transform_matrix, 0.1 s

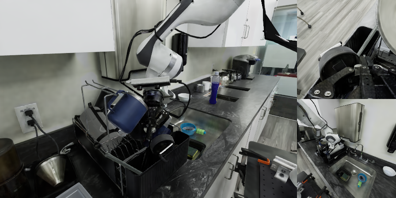R 477 225 194, -38 73 -58, 92 37 -14, 4. Camera 241 564 472, 54 -77 -34, -82 -57 -1
matrix: -0.112 0.920 -0.375 0.477 0.582 0.367 0.726 0.225 0.805 -0.137 -0.577 0.194; gripper: 0.004

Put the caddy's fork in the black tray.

matrix: -0.100 0.901 -0.421 0.487 0.592 0.394 0.703 0.214 0.800 -0.179 -0.573 0.204; gripper: 0.000
